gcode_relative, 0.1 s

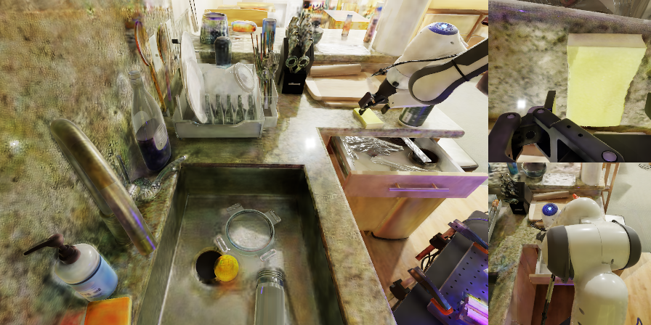R 617 -260 192, 30 -17 -94, 48 88 0, 88. Camera 265 615 662, 58 -44 -68, -59 -81 2

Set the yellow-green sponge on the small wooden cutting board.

G91 G1 X0.1 Y-0.6 Z-1.6 A0.0 B0.0 C0.0 S88.8
